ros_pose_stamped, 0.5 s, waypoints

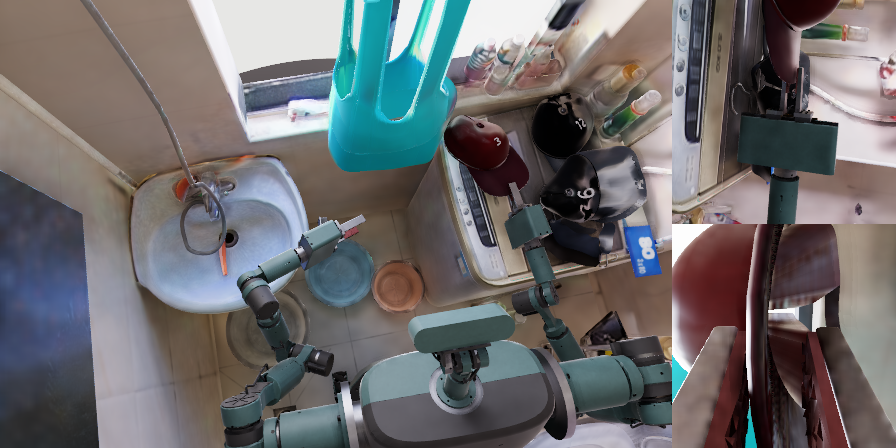R 457 -311 975, 100 9 -1, -1 0 -100, 11. L 411 105 1051, 35 -91 -23, 11 -20 97, 60. Camera 158 193 2127, 24 -4 -97, -17 -99 0
right_pose: {position: {x: 0.4571, y: -0.3111, z: 0.9754}, orientation: {x: -0.523, y: 0.480, z: -0.476, w: 0.518}}
right_gripper: {position: 0.0110}
left_pose: {position: {x: 0.4111, y: 0.1047, z: 1.0506}, orientation: {x: 0.768, y: 0.156, z: 0.106, w: 0.612}}
left_gripper: {position: 0.0599}

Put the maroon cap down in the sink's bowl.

right_pose: {position: {x: 0.4133, y: -0.3396, z: 0.9883}, orientation: {x: -0.522, y: 0.518, z: -0.418, w: 0.533}}
right_gripper: {position: 0.0000}
left_pose: {position: {x: 0.4112, y: 0.1049, z: 1.0505}, orientation: {x: 0.768, y: 0.156, z: 0.106, w: 0.612}}
left_gripper: {position: 0.0594}
